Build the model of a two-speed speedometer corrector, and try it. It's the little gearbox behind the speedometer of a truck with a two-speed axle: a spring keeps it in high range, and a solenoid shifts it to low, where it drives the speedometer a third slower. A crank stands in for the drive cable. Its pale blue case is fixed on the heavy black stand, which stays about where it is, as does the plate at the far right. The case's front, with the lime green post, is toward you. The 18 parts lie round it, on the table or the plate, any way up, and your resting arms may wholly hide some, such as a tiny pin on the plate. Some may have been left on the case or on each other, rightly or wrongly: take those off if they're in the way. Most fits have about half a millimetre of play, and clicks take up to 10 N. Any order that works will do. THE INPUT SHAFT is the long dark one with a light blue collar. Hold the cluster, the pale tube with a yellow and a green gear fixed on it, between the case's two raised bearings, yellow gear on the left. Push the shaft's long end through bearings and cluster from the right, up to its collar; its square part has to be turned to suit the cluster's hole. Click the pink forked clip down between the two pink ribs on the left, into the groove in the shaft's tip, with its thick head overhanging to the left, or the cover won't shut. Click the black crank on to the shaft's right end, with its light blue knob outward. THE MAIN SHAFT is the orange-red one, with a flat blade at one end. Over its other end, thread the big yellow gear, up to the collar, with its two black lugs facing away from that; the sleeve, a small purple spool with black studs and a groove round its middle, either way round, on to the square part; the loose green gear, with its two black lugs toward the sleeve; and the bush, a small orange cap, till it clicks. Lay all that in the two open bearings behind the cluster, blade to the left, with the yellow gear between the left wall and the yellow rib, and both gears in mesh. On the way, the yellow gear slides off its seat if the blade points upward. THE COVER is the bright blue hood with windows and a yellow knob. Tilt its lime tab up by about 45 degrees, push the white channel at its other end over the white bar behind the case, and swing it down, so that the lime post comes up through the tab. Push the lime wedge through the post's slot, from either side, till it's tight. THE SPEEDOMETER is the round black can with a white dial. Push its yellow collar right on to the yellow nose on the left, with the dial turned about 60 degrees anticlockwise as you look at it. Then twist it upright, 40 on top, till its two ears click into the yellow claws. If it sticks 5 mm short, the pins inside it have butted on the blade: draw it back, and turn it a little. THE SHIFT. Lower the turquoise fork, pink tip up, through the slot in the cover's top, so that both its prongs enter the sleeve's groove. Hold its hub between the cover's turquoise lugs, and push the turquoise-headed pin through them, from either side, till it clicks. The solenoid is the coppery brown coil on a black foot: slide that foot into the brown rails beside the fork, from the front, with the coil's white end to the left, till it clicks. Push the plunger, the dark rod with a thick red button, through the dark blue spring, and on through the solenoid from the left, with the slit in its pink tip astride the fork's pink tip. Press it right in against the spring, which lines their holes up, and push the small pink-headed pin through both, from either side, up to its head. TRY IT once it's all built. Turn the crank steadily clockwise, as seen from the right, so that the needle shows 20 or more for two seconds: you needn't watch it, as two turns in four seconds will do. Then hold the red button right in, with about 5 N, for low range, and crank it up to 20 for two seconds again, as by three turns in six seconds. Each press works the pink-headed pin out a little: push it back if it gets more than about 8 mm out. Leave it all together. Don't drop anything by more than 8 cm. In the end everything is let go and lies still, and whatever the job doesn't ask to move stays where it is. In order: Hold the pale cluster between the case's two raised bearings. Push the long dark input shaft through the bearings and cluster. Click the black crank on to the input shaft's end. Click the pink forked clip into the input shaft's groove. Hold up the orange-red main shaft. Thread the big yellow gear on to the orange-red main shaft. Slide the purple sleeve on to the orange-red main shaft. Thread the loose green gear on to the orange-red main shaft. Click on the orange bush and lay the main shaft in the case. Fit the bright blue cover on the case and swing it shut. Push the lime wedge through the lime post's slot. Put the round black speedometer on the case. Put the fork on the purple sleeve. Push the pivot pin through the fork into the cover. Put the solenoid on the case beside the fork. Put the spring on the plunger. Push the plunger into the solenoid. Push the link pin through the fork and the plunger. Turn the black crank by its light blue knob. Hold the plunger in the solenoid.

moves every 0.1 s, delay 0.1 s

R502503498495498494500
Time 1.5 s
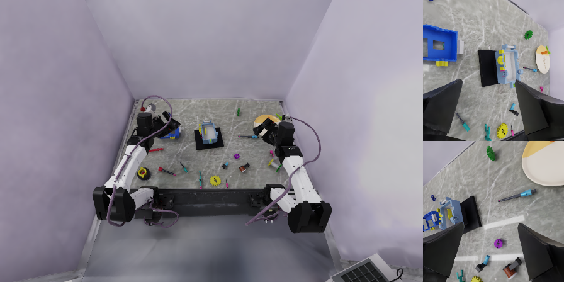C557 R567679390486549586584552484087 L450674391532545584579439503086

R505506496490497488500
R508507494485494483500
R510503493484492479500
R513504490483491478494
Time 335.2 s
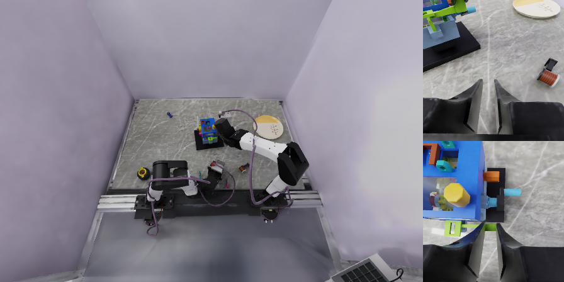C557 R513697395485566574598502518019 L516712356540509591592499460019

R502498500
R506500499
R507502498499500496490
R507502498499500496490
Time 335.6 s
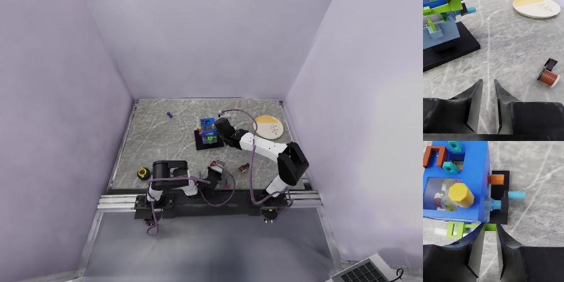C557 R511696395482564574598505520019 L516712356540509591592499460019

R507502498499500496490
R507502498499501497490
R507502498499501497490
R506502498
R506501499
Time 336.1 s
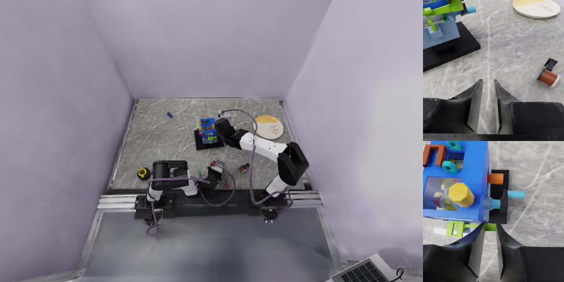C557 R512697395483565574598503520019 L516712356540509591592499460019

R504500499
R504500499
R502499499
R501500500
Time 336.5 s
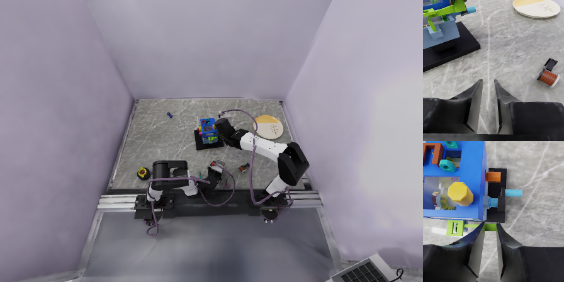C557 R513697395484566574598502519019 L516712356540509591592499460019

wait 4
R498499502
R498499503
R498499502
R498499502
R498499502
R498499502
R498499503
R498499502
R498499502
R498499502
R498499502
R498499502
R498499502
R498499502
R498499502
R498500502
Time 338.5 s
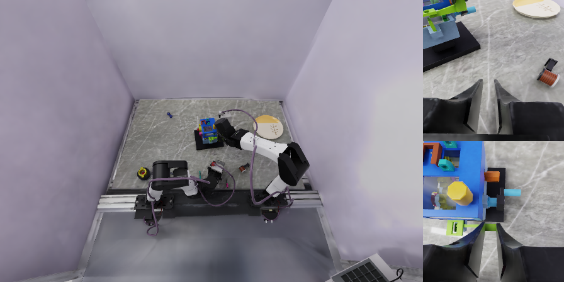C557 R513697395484566574598502519019 L516712356540509591592499460019

R499501501
R499501501
R500502501
R500502500
